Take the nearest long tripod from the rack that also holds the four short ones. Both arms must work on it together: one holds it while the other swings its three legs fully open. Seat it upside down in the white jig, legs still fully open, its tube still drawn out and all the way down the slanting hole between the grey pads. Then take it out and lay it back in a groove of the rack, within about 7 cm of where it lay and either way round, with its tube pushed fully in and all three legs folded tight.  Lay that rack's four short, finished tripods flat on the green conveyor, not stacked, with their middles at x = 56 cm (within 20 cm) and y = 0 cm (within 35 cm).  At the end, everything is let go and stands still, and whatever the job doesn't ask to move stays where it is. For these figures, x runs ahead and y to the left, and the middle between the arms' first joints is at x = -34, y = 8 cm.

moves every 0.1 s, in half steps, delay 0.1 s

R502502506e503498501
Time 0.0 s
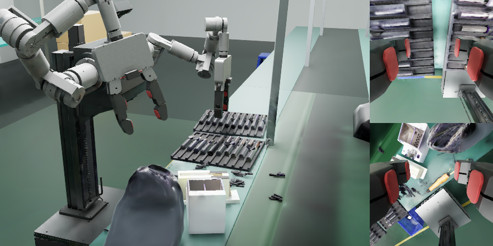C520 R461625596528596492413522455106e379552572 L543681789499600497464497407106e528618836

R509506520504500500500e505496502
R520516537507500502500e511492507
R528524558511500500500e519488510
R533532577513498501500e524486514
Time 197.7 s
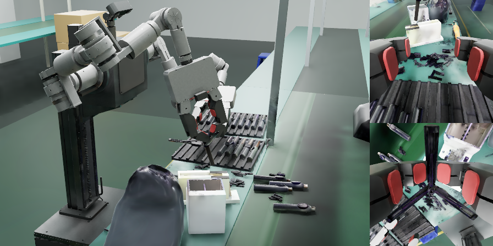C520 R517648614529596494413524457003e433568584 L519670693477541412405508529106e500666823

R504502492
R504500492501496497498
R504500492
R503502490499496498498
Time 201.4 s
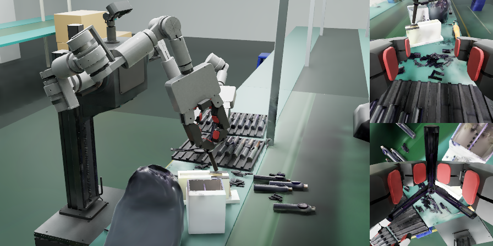C520 R520652610532595503420529447003e429574576 L519670693477541412405508529106e500666823

R502504499
R502506499
R503504501
hold
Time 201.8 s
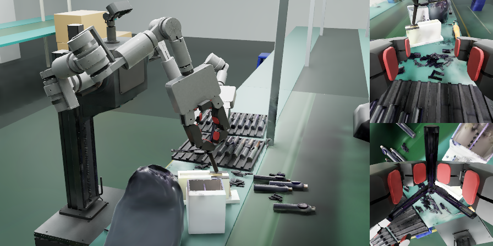C520 R520653610532595502420529447003e429574576 L519670693477541412405508529106e500666823

hold
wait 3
R504508499501500502498
R506516500504500505498
R508522499
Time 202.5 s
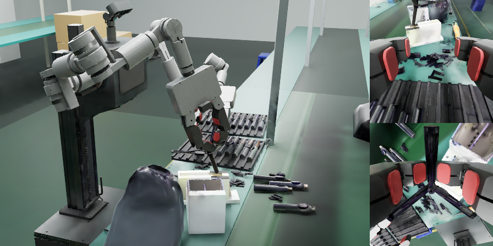C520 R521655610531595503420528447003e430575576 L519670693477541412405508529106e500666823

R509522501
R509524501
R509526501
R504516500
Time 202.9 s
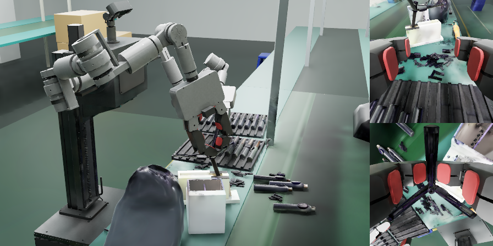C520 R523659610530595504419528448003e431577577 L519670693477541412405508529106e500666823

R504516500
R509524501
R506518500
R506518500497500497498
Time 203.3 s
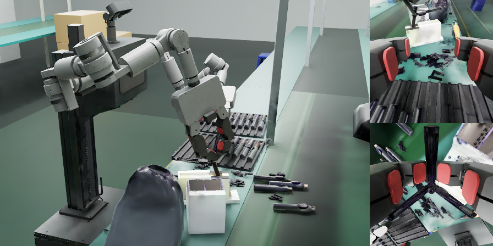C520 R524663610530595504419528448003e432579576 L519670693477541412405508529106e500666823

R508522499494500496498
R508518499
R508518499493502498498
R511522500490504495498
